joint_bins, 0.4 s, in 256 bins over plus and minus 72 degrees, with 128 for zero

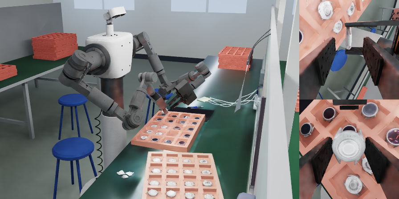R joints 142 -104 -146 -99 35 97 35, 298 134 121, 28 51 -81, 72 -67 -17, 41. L joints -118 -92 110 -94 -76 127 -27, 335 166 149, -61 -54 -58, -29 -52 80, 34. Camera 851 -1681 888, -32 88 -34, 94 34 0

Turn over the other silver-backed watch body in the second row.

127 128 127 128 127 128 129 94 131 127 130 126 130 127 128 92
